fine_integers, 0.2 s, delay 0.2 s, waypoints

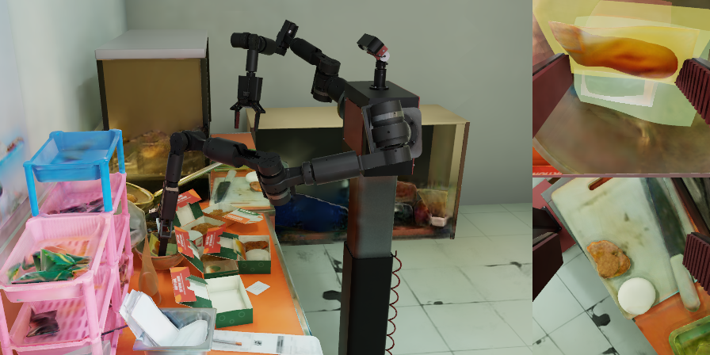R 374 -354 289, 11 18 -98, 83 -56 0, 83. L 687 232 61, 20 3 -98, 11 -99 -1, 74. Camera 508 1778 859, -10 -93 -34, -99 10 0
37421,-35353,28937,-26693,-14253,-2801,8328,68664,23184,6054,-30994,-1715,-3231,7401

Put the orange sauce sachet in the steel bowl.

37431,-35339,28941,-26691,-14251,-2809,8560,68670,23177,6061,-31064,-1752,-3339,8556
